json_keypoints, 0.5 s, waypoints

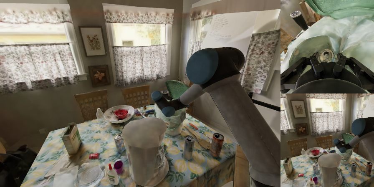R 633 -307 156, 3 -67 -75, -99 9 -12, 69. Camera 236 471 663, 63 -69 -36, -75 -66 -7
{"arm": {"points": [629.4, -227.1, 245.6, 677.0, -310.9, 161.3, 588.7, -303.1, 150.9]}}

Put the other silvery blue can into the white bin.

{"arm": {"points": [643.4, -153.6, 338.3, 687.2, -247.5, 263.0, 599.8, -235.3, 249.9]}}
